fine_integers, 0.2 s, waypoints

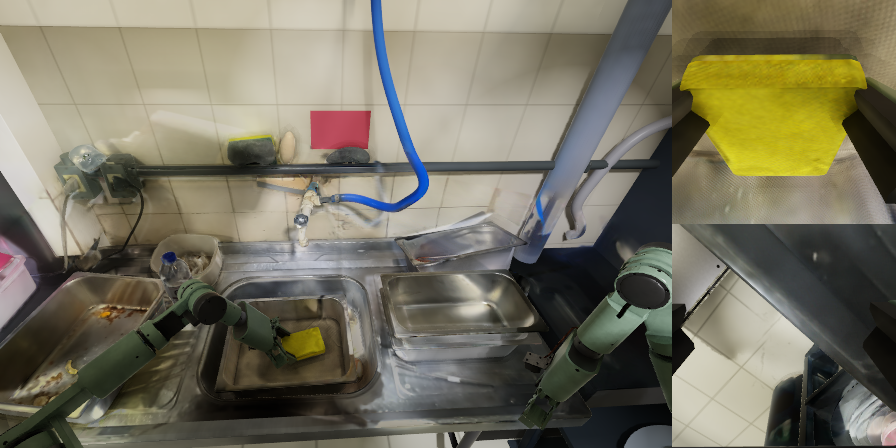R 386 -390 199, 1 4 -100, 71 -70 -2, 75. L 594 111 53, 17 -51 -84, 95 31 1, 63. Base. Camera 99 0 836, 80 -1 -60, 0 -100 2
38585,-39028,19936,-28675,-11919,-398,7540,59393,11082,5331,15528,21370,-4452,6268,0,0,0

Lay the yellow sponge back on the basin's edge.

38579,-39027,19931,-28675,-11920,-393,7540,56588,9280,9040,16357,20383,-5274,5819,0,-1,7
